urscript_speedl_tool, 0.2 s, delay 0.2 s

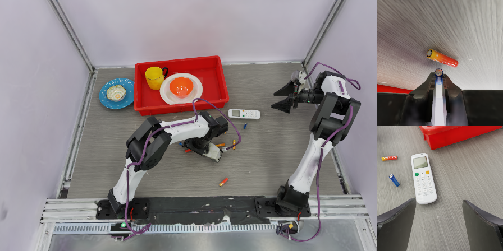R 344 829 605, -92 24 30, 31 1 95, 65. L -45 922 438, -27 96 11, -41 -1 -91, 9. Camera 947, -3 86 50, 100 4 0

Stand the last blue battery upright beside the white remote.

speedl(in_tool([0.000, 0.000, 0.000, 0.00, 0.00, 0.00]), a=5) # right
rq_move(64) # right
speedl(in_tool([0.083, -0.053, -0.050, 0.40, 0.38, -0.48]), a=5) # left
rq_move(255) # left
